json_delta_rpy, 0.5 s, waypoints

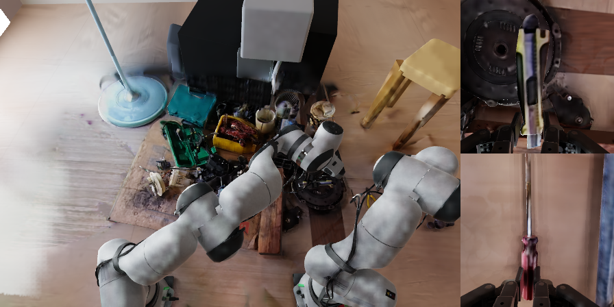R 336 -819 13, -12 -14 -98, -1 -99 14, 16. L 390 -320 164, -8 0 -100, -100 1 8, 31. Camera -101 10 1187, 54 0 -84, -2 -100 -1

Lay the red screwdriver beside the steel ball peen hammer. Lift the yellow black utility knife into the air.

{"right": {"position": {"x": -1.1, "y": 2.4, "z": 2.0}, "grip": 0.00}, "left": {"position": {"x": 0.0, "y": 0.2, "z": -0.4}, "rotation": {"roll": 0.0, "pitch": -0.1, "yaw": 0.1}, "grip": 0.00}}
